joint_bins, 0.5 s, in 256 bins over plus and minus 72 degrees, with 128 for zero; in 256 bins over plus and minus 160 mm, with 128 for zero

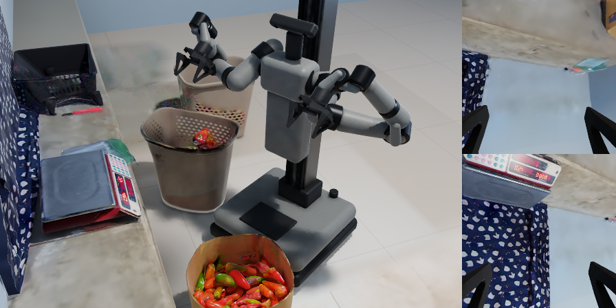R joints 32 71 114 -140 26 -69 -92, 318 -250 853, 79 2 -61, -1 100 1, 89. L joints 34 71 113 -142 25 -69 -90, 321 244 835, 77 -1 -64, 3 100 1, 89. Torso joints 280. Base. Camera 1388 908 1594, -62 -55 -56, -66 75 0

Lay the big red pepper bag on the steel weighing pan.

142 133 112 146 115 125 142 253 128 128 128 128 128 128 128 252 128 128 128 128
